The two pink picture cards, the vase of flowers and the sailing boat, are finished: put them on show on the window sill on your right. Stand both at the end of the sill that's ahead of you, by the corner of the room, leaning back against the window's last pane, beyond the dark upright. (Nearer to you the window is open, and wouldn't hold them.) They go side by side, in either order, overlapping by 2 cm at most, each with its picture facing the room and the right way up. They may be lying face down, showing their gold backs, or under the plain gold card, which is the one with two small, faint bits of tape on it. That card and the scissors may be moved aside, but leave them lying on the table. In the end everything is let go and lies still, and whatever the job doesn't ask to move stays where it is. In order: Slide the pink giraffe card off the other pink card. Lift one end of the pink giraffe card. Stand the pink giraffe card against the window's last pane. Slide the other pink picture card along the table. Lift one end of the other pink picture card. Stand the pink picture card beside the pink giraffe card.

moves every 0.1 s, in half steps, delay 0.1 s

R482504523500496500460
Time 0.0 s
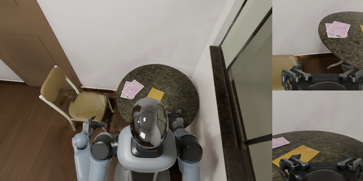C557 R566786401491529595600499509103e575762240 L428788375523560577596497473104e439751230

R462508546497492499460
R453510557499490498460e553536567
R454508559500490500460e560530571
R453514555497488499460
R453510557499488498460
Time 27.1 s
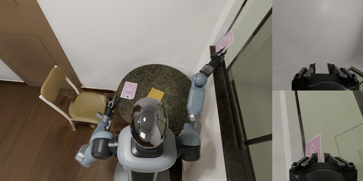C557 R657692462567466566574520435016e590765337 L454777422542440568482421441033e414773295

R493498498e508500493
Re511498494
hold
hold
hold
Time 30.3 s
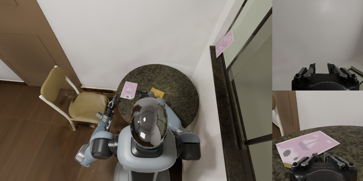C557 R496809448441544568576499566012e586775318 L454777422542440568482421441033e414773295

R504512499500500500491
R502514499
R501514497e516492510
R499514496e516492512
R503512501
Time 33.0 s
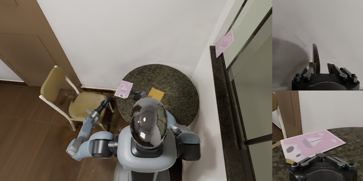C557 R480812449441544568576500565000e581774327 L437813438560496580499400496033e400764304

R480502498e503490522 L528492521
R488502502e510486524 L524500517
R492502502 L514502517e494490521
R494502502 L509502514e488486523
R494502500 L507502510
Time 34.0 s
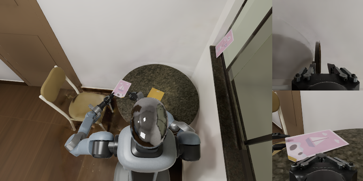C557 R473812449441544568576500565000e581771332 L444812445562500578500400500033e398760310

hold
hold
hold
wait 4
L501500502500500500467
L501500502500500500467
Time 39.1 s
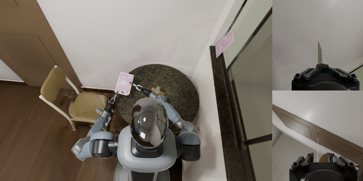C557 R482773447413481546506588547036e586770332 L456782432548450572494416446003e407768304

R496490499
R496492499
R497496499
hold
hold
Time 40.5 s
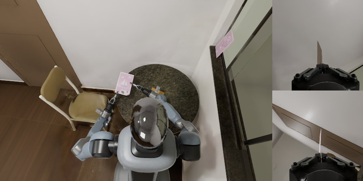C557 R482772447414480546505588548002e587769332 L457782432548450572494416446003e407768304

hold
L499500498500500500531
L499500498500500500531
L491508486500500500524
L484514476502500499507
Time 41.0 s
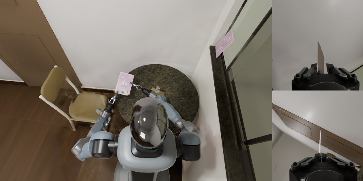C557 R482772447414480546505588548002e587769332 L456782432548450572494416446029e407768304

L482520476
L486518481
L489514485
L489512487
L493508490e506506486
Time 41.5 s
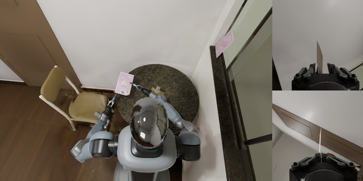C557 R482772447414480546505588548002e587769332 L453786427548449572493416445033e406768302

L493508492e508506485
L491508492
L493508492
L493508492
L496504495
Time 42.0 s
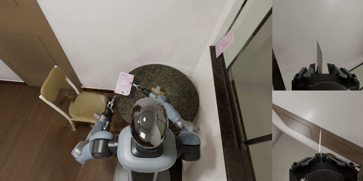C557 R482772447414480546505588548002e587769332 L451787424548449572493416445033e407769300

L497502499
hold
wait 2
R501494502502500499498e498500501
R502480508507502496498e496502499
R507460517512504492498e493502498
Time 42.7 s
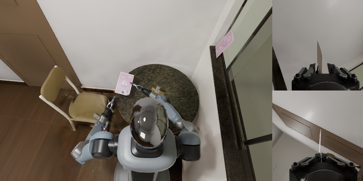C557 R482771447413480546507587549002e586769332 L451788424548450572494416446033e407769300

R512436524518508490498e491504499
R523420533523512486498e491506497
R540406540526518483498e488506495
R565394553529524478498e487508494
R590386559532532475498e486508494
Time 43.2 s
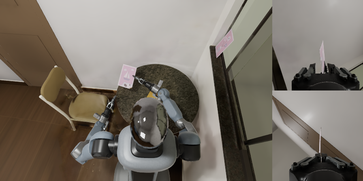C557 R490755456417485553526574562002e584771331 L451788424548450572494416446033e407769300

R622376566533542473498e483508493
R652376563531548471498e483508493
R690370557531556471498e483508493
R724372544528566470498e484508490
R750374519523572474498e484508490
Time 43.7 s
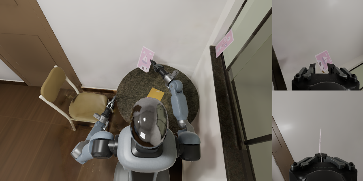C557 R531726473444487582572542556002e581773329 L451788424548450572494416446033e407769300

R767378488520574477498e482508491
R776386458518578477498e482508491
R772400426515578481498e485508492
R753414398512572484498e485506492
R727428383508568487498e487506494
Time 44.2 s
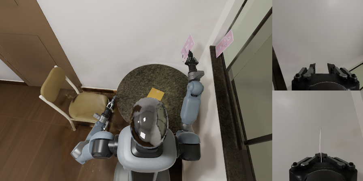C557 R602698465507480598598517497002e577775327 L451788424548450572494416446033e407769300

R690442378506560492498e488504495
R647456388504548494498e491504497
R605470410503536497498e492502496
R558486446501520497498e495502497
R519496479500506500498e496502499
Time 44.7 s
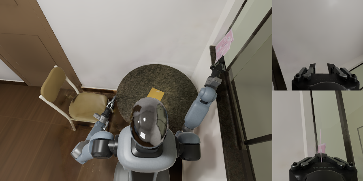C557 R643686438547474584588511454002e575775326 L451788424548450572494416446033e407769300

hold
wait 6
R503504503
R508506506
R508506506e538500480
R508506506e548500474
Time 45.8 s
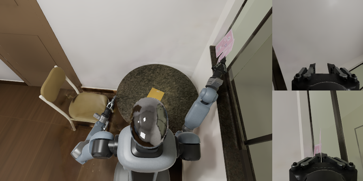C557 R645687437548474584588512453002e574776326 L451788424548450572494416446033e407769300

R507510508
R504510507
R504510505497502499498e533498479
R506512504e540498475
R502510506
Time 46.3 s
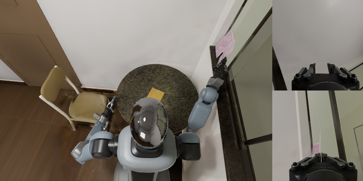C557 R647688438549474583587512452002e583775321 L451788424548450572494416446033e407769300

R502512506
R501512504e525498479
R501514504e530496476
R501514502
R499516503498500501498
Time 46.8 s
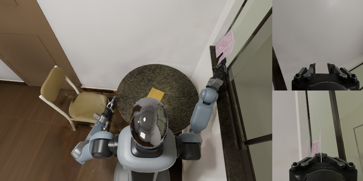C557 R648691438549474583587511452002e588775316 L451788424548450572494416446033e407769300

R499512503
R499512503e523496480
R499518503e526496475
R501514502
R499510503
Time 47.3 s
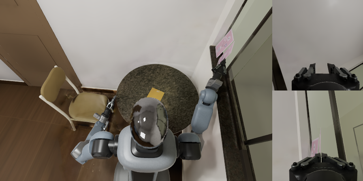C557 R648693438549474583587512452002e591775313 L451788424548450572494416446033e407769300

R500500500500500500498
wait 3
R502500499500500500515
R502500499500500500515
R508500499501506502512
R514502498503510503500
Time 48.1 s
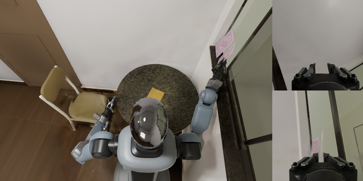C557 R648693438550474583586512451014e591775313 L451788424548450572494416446033e407769300

R507502502503508503500e505498503
R509502501501508504500e511496503
R510498499503508501500
R508498499503508503500
R509502501501510504500
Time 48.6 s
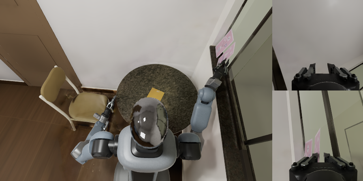C557 R652693437558474577582516444015e591774315 L451788424548450572494416446033e407769300

R509500501503510503500
R509502501504508505500e506496506
R511502501504508505500e511494507
R511498501503510501500
R509500501503508501500
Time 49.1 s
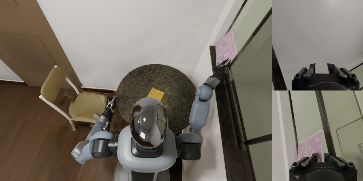C557 R656693436566474571575520437015e591774317 L451788424548450572494416446033e407769300

R503500501
hold
R496500495
R494498489e512500486
R495500485502502499500e515500481
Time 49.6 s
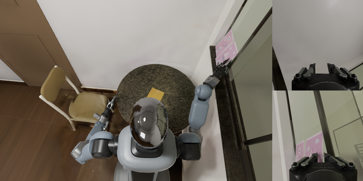C557 R656693436568474569574521436015e590774318 L451788424548450572494416446033e407769300

R493496485
R492500488501500497500
R494498487
R497500490
R493498490504500499500
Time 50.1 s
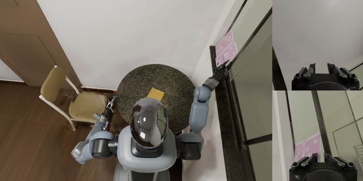C557 R655693432568473568573521435015e591774314 L451788424548450572494416446033e407769300

R491498490506500498500
R487502492503500497500
R485502492
R485502492504500499500
R485498492504502499500
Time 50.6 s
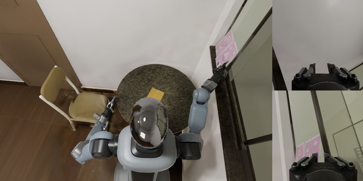C557 R653693430568469567574521436015e591775312 L451788424548450572494416446033e407769300

R484502495501502497500e506500486
R489500497e512498486
R496500499
hold
hold
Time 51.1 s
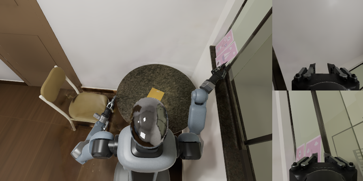C557 R651693429568468566573521435015e591775310 L451788424548450572494416446033e407769300

hold
R461472502510498499521
R423446503519496500521
R404436508521494502514
R407434505521496500500
R408434506521496500500e490490547
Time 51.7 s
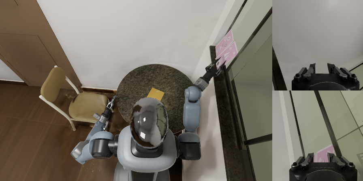C557 R636683429567460562574528439035e587776316 L451788424548450572494416446033e407769300

R409434506521496500500e497484549
R445458505512496498500
R482488504
hold
hold
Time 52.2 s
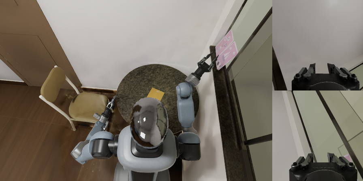C557 R623673430565453559576534444035e585774323 L451788424548450572494416446033e407769300

hold
hold
hold
hold
hold
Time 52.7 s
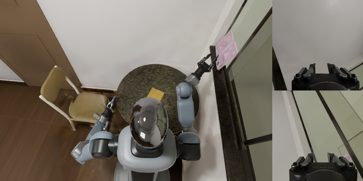C557 R623673430565453559576534444035e585774323 L451788424548450572494416446033e407769300

hold
hold
hold
hold
hold
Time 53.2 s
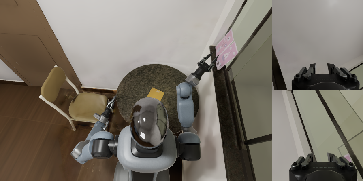C557 R623673430565453559576534444035e585774323 L451788424548450572494416446033e407769300

done
